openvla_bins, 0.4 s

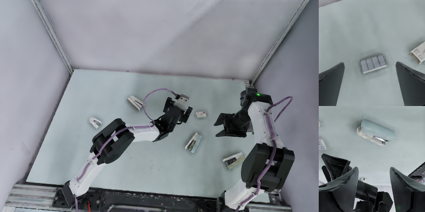R 265 108 865, -23 52 83, -2 85 -53, 49. L 106 7 1019, 40 -60 70, 90 42 -16, 80. Camera 938, 2 -54 -84

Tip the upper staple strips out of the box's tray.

128 128 127 129 128 128 146 135 145 140 133 125 105 234
